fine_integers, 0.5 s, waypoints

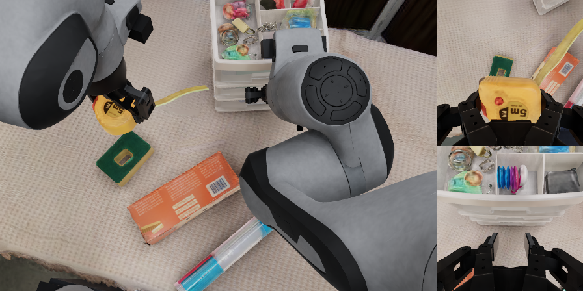R 478 -46 190, 43 13 -89, 29 -96 0, 36. L 360 201 266, 0 0 -100, -21 -98 0, 70. Camera 131 -15 843, 33 7 -94, 22 -98 0
47829,-4639,19050,-29606,-4357,-7005,3616,36006,20059,26561,-31210,3359,-30,6957

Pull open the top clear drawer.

48708,-4056,16684,-29915,-4410,-6163,3631,36192,20071,26615,-31226,3352,-73,2965
